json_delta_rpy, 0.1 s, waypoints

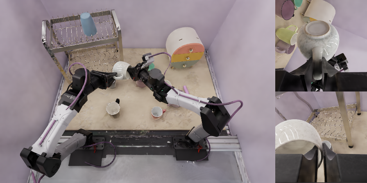R 350 54 283, 76 65 1, 60 -70 -40, 7. L 281 131 316, 79 -48 -39, 43 -1 90, 16. Camera -169 15 954, 49 -1 -87, 0 -100 1

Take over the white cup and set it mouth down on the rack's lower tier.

{"right": {"position": {"x": -2.0, "y": 0.0, "z": -2.0}, "rotation": {"roll": 0.1, "pitch": 0.3, "yaw": 0.6}, "grip": 0.41}, "left": {"position": {"x": 0.0, "y": 0.0, "z": 4.0}, "rotation": {"roll": -0.4, "pitch": -0.7, "yaw": -0.3}, "grip": 0.00}}
